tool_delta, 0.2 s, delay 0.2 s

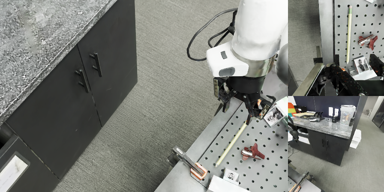R 226 764 336, 5 97 -25, 77 -20 -60, 60. Camera 817, 0 89 45, 100 0 0

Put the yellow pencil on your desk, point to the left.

R503500464498510502529
